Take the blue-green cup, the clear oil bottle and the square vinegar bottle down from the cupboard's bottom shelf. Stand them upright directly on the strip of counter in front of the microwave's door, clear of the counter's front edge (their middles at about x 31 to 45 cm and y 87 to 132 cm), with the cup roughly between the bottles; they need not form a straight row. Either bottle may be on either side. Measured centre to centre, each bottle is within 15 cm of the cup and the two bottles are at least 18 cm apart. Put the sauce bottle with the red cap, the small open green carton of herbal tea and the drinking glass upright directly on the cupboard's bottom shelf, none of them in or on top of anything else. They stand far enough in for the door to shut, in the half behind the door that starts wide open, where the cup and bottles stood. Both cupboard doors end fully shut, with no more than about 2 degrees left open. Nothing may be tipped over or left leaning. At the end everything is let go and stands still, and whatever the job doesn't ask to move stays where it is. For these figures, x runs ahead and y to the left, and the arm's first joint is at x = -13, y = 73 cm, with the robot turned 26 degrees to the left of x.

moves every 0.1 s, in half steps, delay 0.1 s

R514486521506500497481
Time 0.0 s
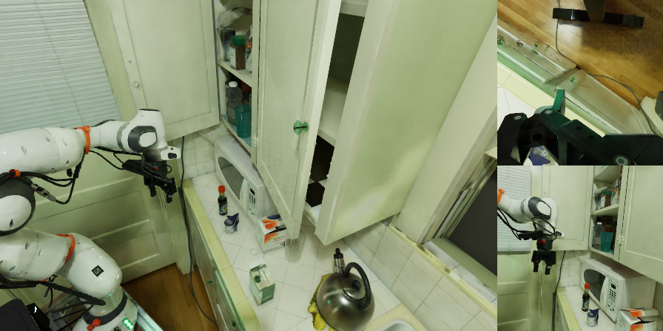C536 R420681437500597475416513552088e369594348

R527474542512500495481
R544450574521498491485
R557430600526498487495
R566418613528498486500
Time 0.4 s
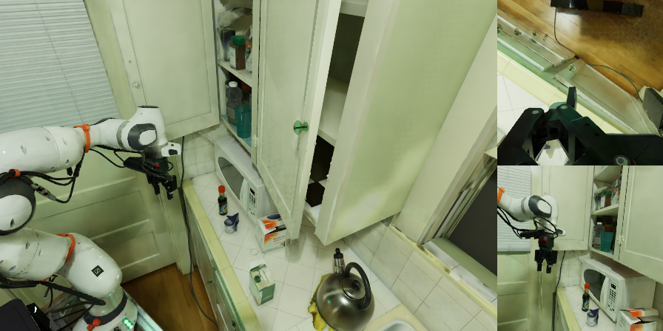C536 R423678443503598482416512553069e369594348

R571414621529498484500
R575414623529498484500
R575416623529500484500
R575416623528500486500
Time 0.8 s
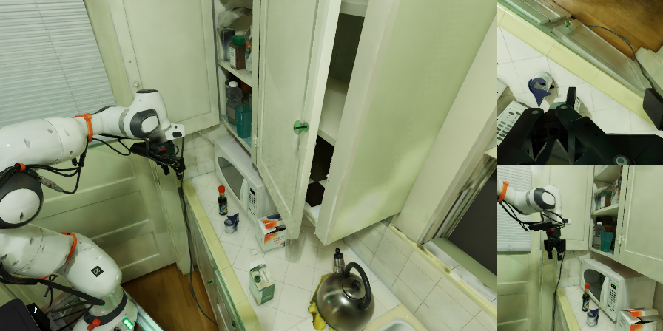C536 R432665462512599501416509553069e372593353

R575416623528500486500
R575414623527500483500
R574414624527502483500
R574416624529502484500
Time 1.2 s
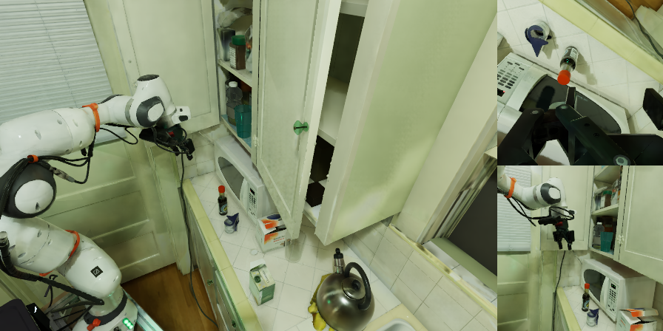C536 R440654477518597515416508554069e376592358

R573416626529502484500
R573416626530502482500
R572416628530502482500
R572416628533504481500
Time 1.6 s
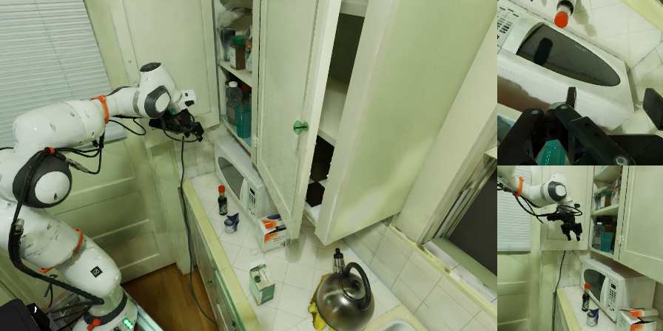C536 R449642494526592531416506554069e381591365

R571416630533504481500
R569418624533504481500
R567422620532502483500
R565424615532502483500
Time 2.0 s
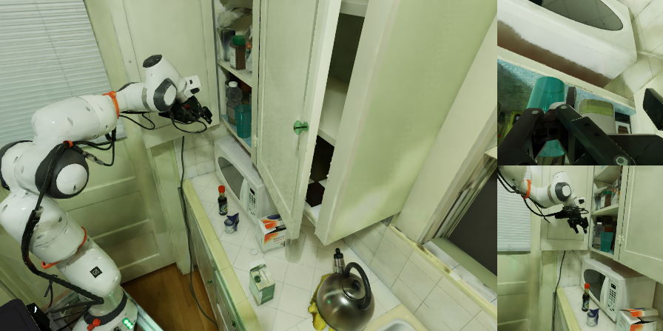C536 R458630511535582546417504555069e387591373

R562426611532502483500
R562426611532502483500
R561426610533502481500
R558430607532502483500
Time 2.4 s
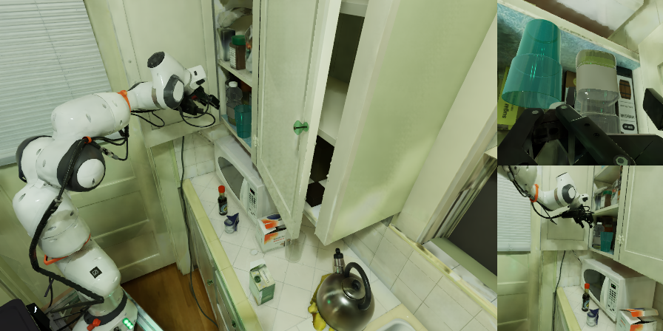C536 R466620526541570558417502556069e393593380

R558434602532502483500
R550442589527502488500
R543450576522502489500
R530464553515502492500
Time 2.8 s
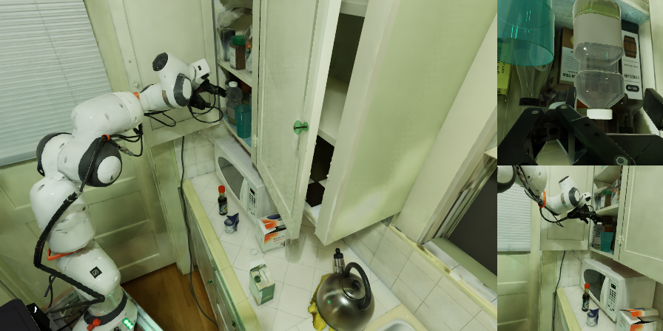C536 R473611539547556568418501557069e399596388

R519474536509502496500
R511482522505502498500
R508484515
R504486514
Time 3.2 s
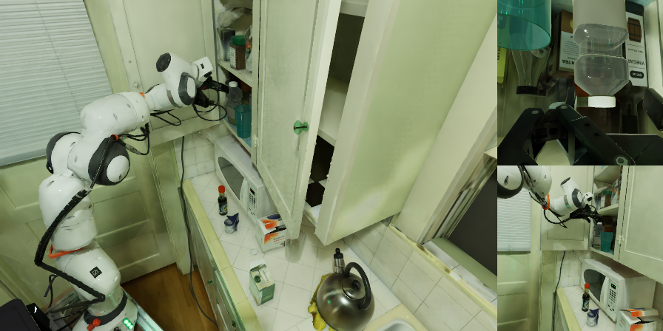C536 R475609542548553569418500557069e401597391

R504490514
R503494511
R502498508
R503500504
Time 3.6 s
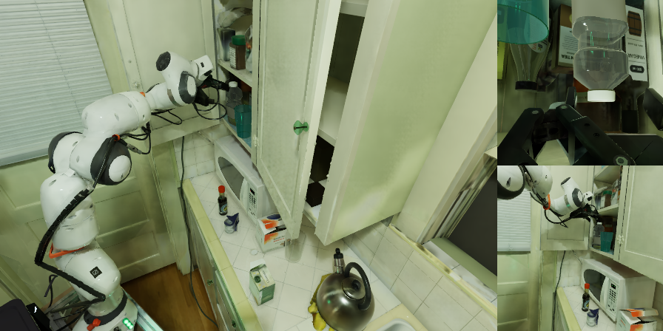C536 R476608544549552570418500557069e402598392

hold
hold
hold
R497502496
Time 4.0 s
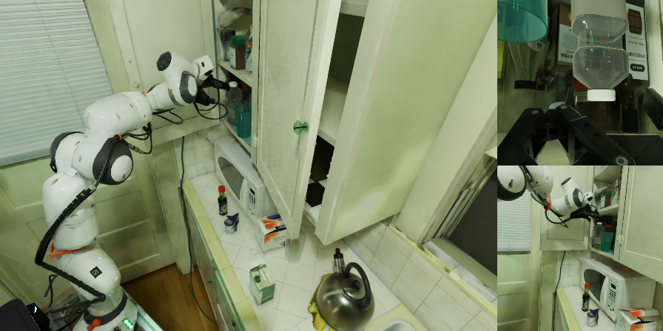C536 R476608544549552570418500557069e402598393

R497502496
R498502495
R500502496
R500502496
R500502496
R500500496
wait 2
R504494509507500495500
R510488519515500490500
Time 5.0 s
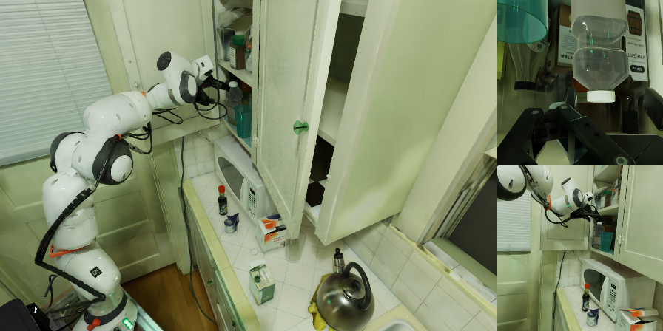C536 R476608544549552570418500557069e402598393

R515482535521498486500
R518486551525498484500
R520494559524496486500
R522496564520496488500
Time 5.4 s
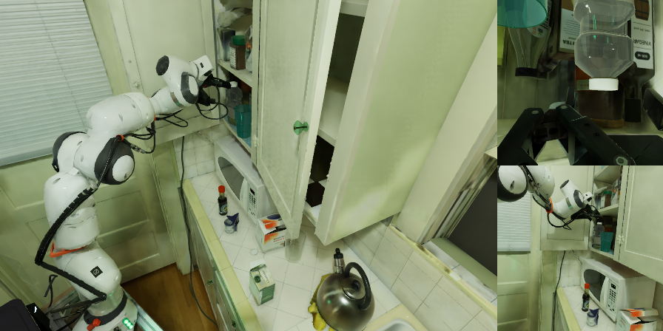C536 R478605548554543573419501559069e404599395

R525498566515494492500
R525498564513496493500
R520496554512496495500
R519496549509496496500
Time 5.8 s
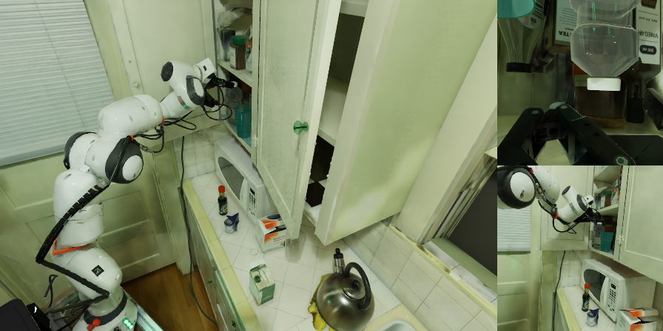C536 R481606553555539574419501559069e406602399

R516496545508494498500
R515496540506494497500
R513496534506494497500
R511498534504494497500
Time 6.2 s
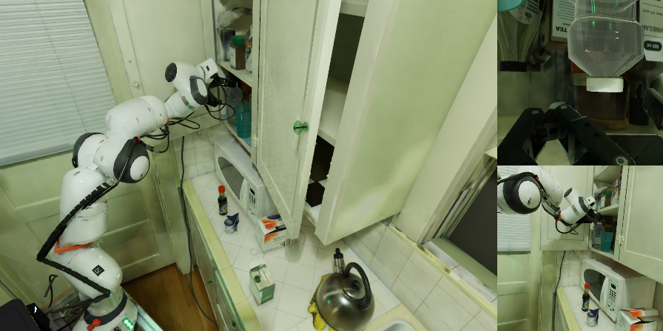C536 R483607557555538575419500559069e409605403

R510500533504494497500
R508500532504494497500
R506504526504494497500
R505506521502494496500
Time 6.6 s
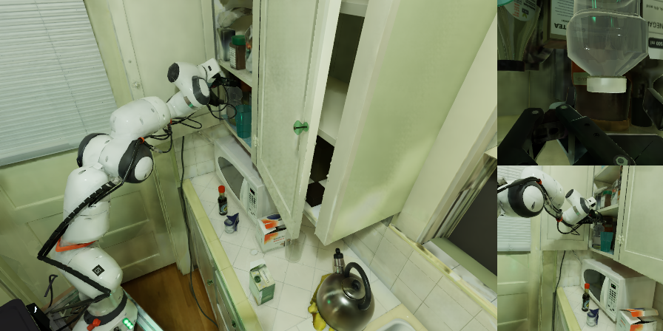C536 R485607559555537575419500559069e410607405

R503504515502494496500
R501500514502494496500
R500498513502494496500
R500498513502494496500
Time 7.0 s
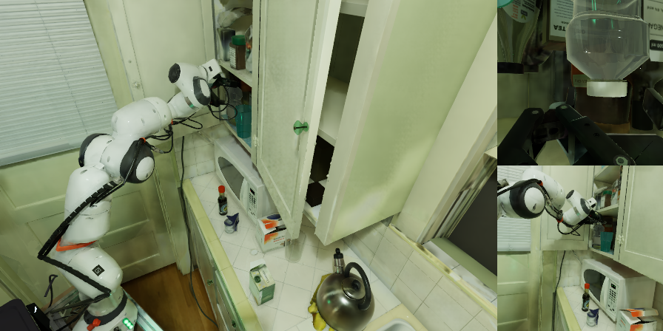C536 R485608560555537575419500559069e411608406

R500500513502494496500
R500500513
R499500511
R501500507
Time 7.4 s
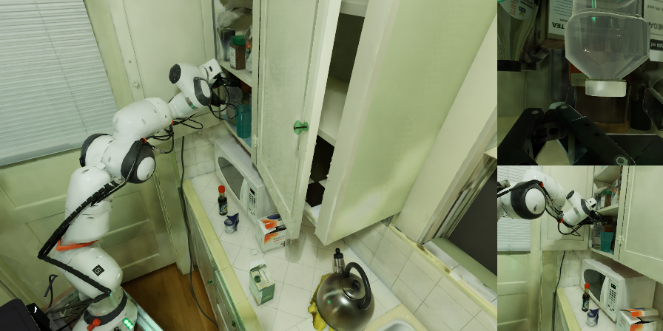C536 R485608561554536576418501557069e411608407

hold
hold
hold
hold
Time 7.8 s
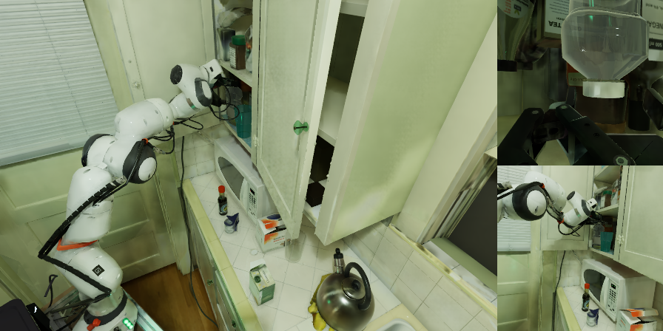C536 R485608562553535577418500557069e411609408

hold
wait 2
R499500497500502500460
R499500497500502500460
R499500497500502500460
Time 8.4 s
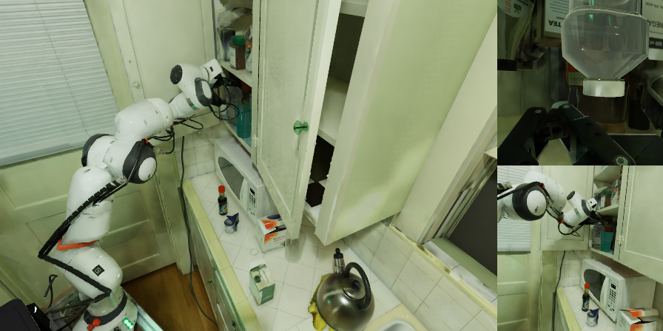C536 R485607562553535577418500557055e411609408

R499500497500502500460
R499500497499500502460
R499500497499500502461
R499500497499500502461
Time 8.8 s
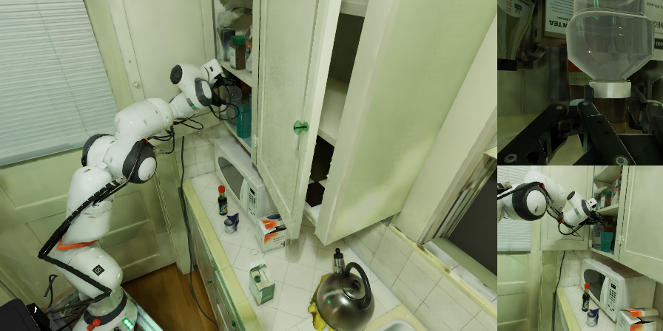C536 R485607562553535577418501557039e411609408

R499500497499500502461
R497490496
R497482496
R499472497
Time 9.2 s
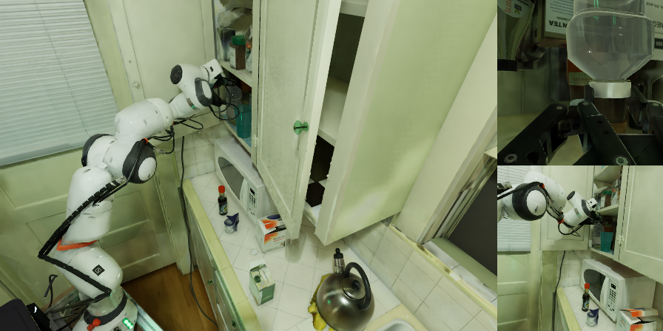C536 R485607562553535577418500557039e411609408

R499466497
R502474496
R502482496
R505492496
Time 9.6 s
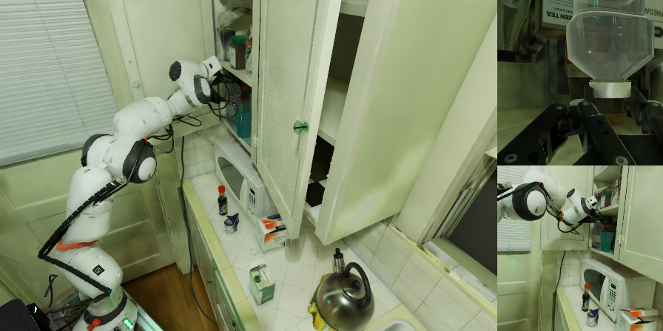C536 R485603562553535577418499557039e411609408

R505496496
R505498496
R505498496
R504496497
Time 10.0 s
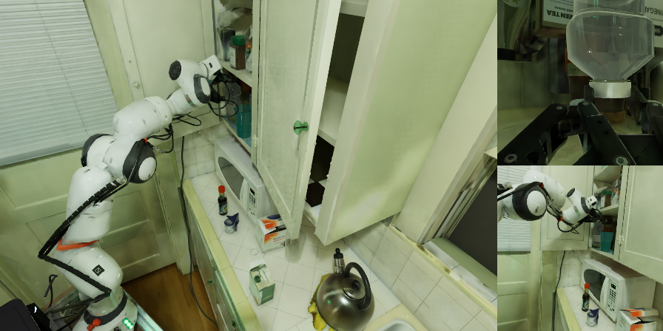C536 R485603562553535577418499557039e411609408

R503496499
hold
hold
hold
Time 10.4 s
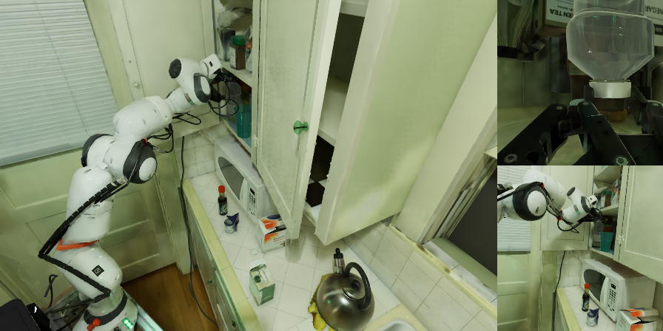C536 R485603561553536577418500557039e411609407

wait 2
R486504479502508501490
R471506457502514501490
R454506434500520500490
R439508412500524500490
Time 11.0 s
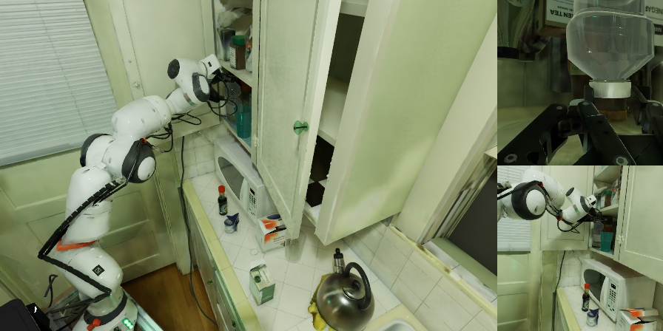C536 R484603561555535576419500559039e410608406

R430514398499526502490
R430522389499526502490
R433540388500522504490
R437558393500518504490
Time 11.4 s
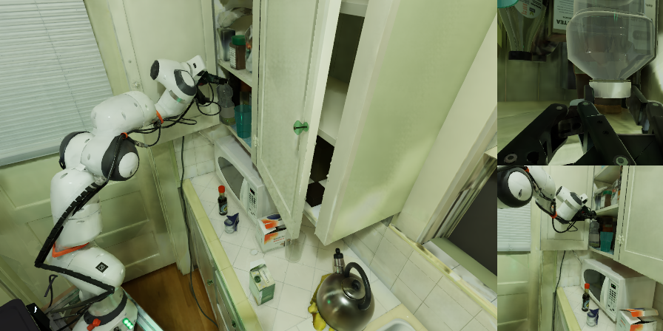C536 R473603551564535568427501568039e401600397

R443566400500514504490
R446580411501510503490
R446586418501508503490
R448592424501506503490
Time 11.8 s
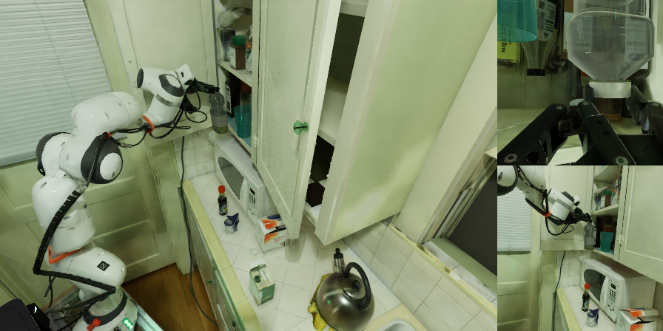C536 R466610543567535565430501571039e396596389

R458576434
R459576437
R460578440501504503490
R455588441
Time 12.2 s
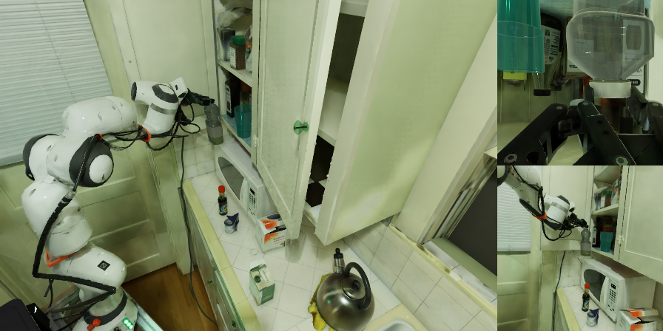C536 R461622536568536564431501573039e393594383

R460574448
R462578452
R465582456
R465594456
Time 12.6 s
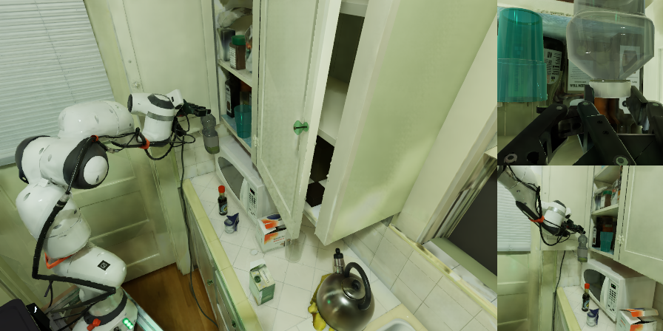C536 R456633533568537563432501573039e392593381

R471578461
R474582463
R477584467
R479594468
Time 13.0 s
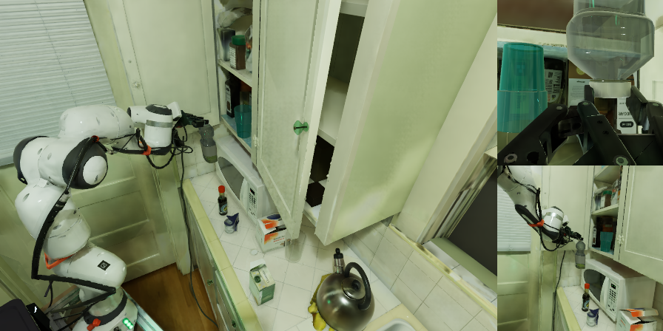C536 R454644530569537563432501574039e391593381

R480580473
R486586483
R493590492
R498602499
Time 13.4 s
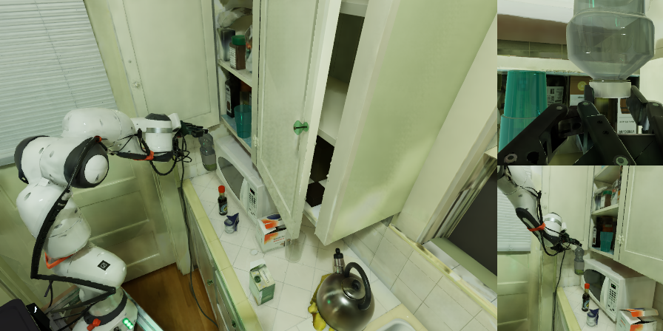C536 R453654529569537562433501574039e392593382

R498588499
R499590506
R500590513
R501594519504498500490
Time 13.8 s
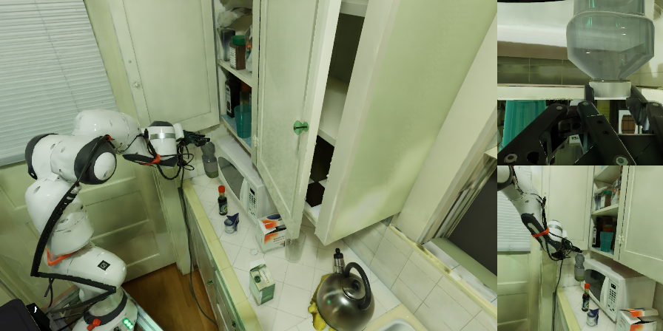C536 R455668530569537562433501574039e394595388

R501598528504496500490
R499600536504494500490
R492594548504492500490
R486584554504490502490
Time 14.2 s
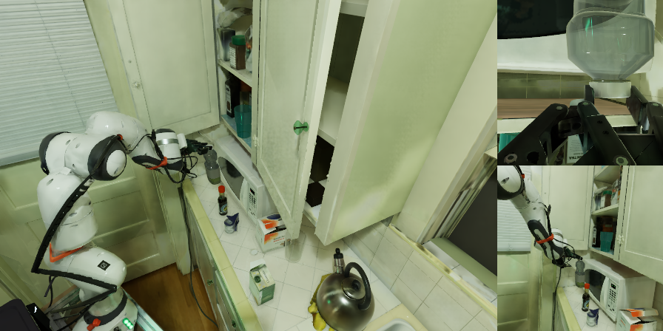C536 R456681533569536562433502574039e397598396

R484562546504492502490
R482552542504492502490
R483546536504492502490
R485538528504492502490
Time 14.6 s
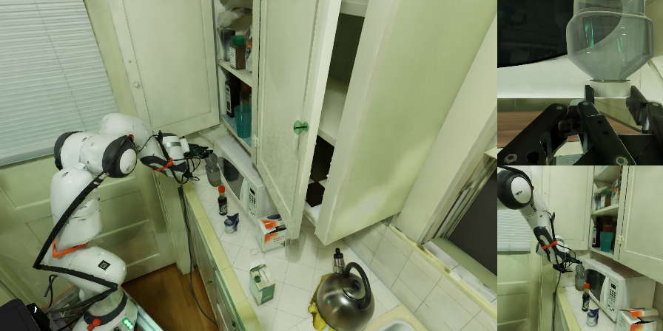C536 R455688539568536564431501573039e399602402

R486538522504494502490
R487538516502494501490
R486536513502494501490
R486530508502494501490
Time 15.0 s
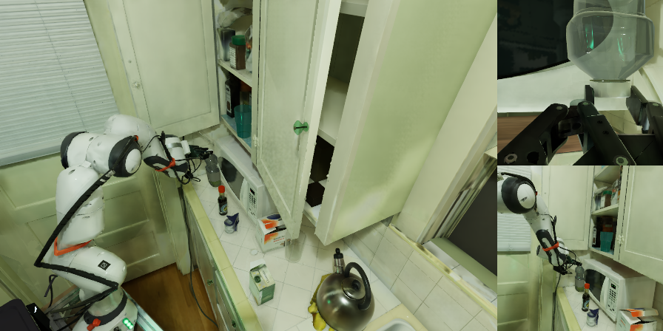C536 R454692542567535565430501572039e401604406

R487528502
R488528498
R488528493
R488530489
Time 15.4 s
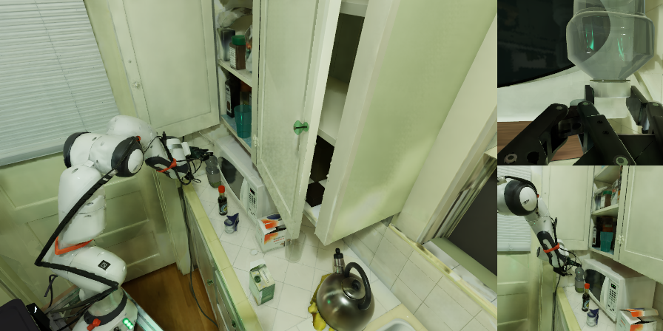C536 R454695543567535565430502571039e401606408

R488526489
R486522488
R486518488
R486516488
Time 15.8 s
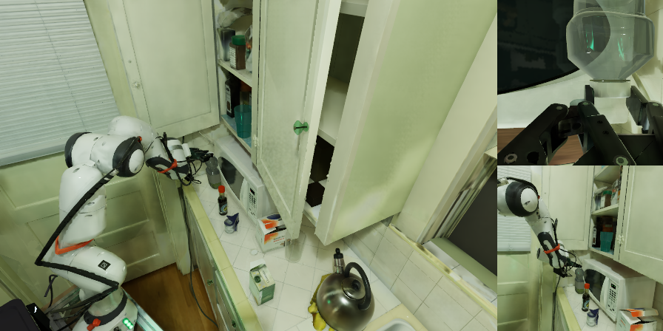C536 R454696543567535565430502571039e401606408

R486516488
R486516488
R489516487
R492510489
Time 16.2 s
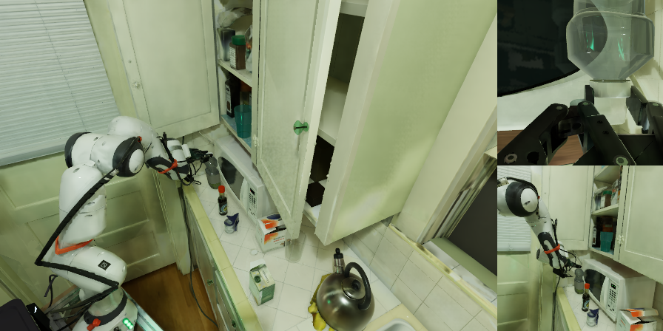C536 R453697543566535566429501570039e401606408

R498504492
R499502493
R499502493
R499502493
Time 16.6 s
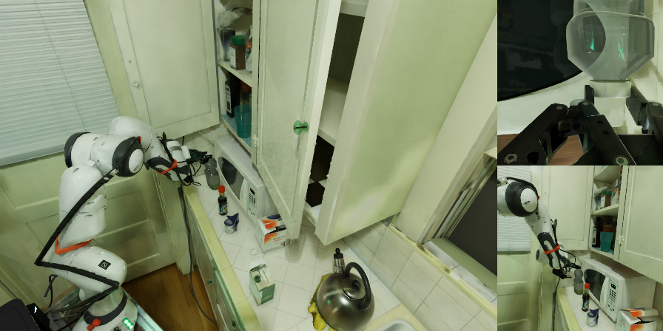C536 R453698543566535567429500570039e401606408

R498502495
R498502495
R499500497
R499502497
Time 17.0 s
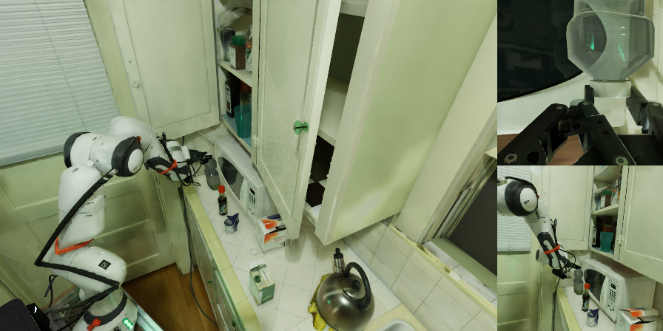C536 R452698542566535567429500570039e401606408

hold
hold
hold
R500500500499500502525
R500500500499500502525
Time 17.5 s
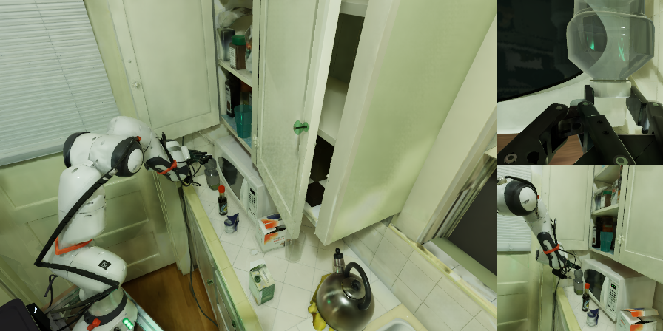C536 R452698542566535567429500570039e401606408

R500500500499500502525
R499498502499500502518
R484488482499502502508
R470482463
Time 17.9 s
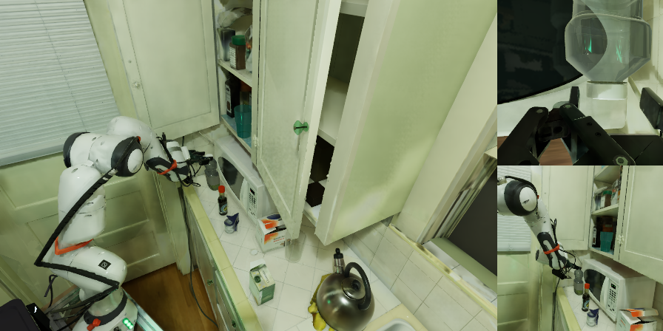C536 R452698541566535567429500570064e400605407

R452474442499504502500
R439468428499506502500
R459444421498512499500
R484422416498516495500
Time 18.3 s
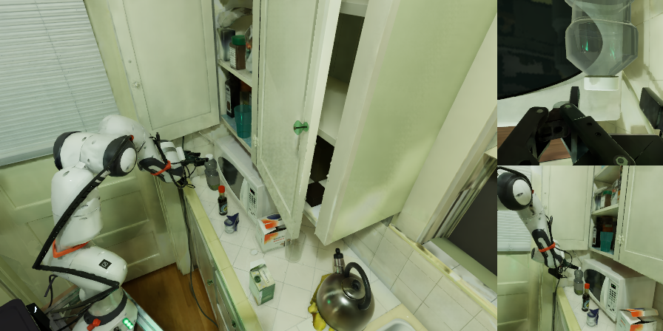C536 R445696534565538566429499571064e397601401

R535396435499520490524
R573380453500522487524
R598376462499524486521
R610380464498526487511
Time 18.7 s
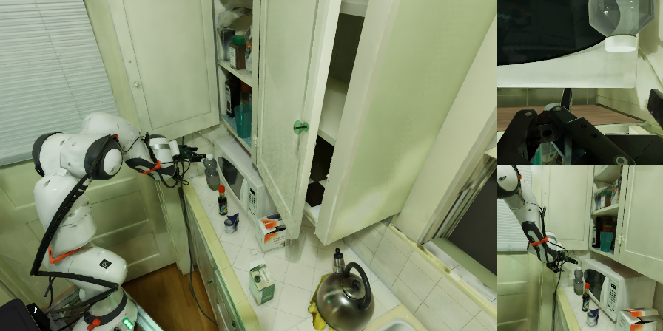C536 R449682527571536561434500575082e394596391

R610380469497526489500
R605378475498526492500
R596380482498524495500
R589384487500524496500
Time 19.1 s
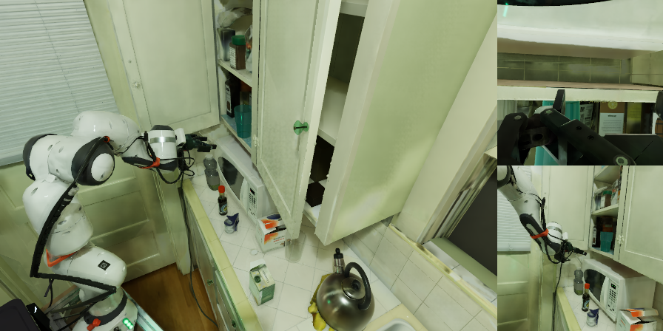C536 R466662521579533551445503583088e393594384

R576392494501522498500
R567398498499522502500
R552412501500520504500
R540424501500518504500
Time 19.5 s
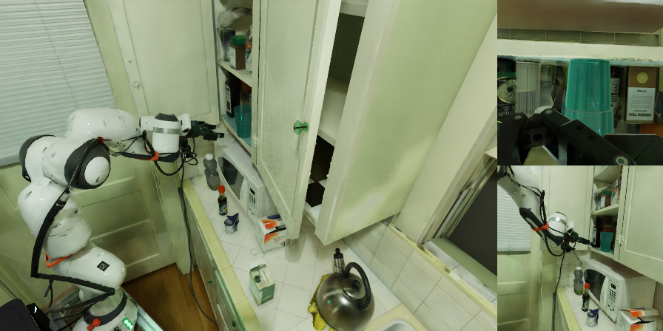C536 R475646519583533545453500588088e393593381

R528454504499512502500
R520478504497508501500
R516494504497508501500
R514500503496506500500
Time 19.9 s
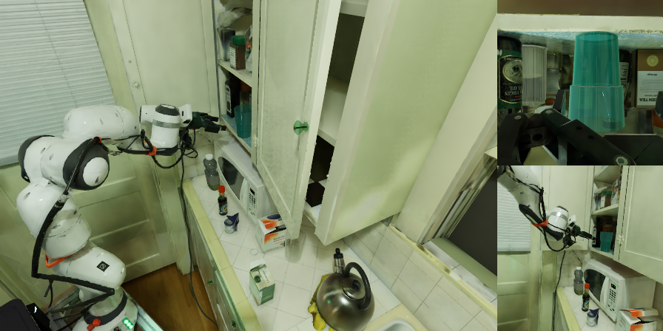C536 R477640519584534543455498589088e393593381

R513500505496506500500
R513500505496506500500
R512500507498506499500
R509500509
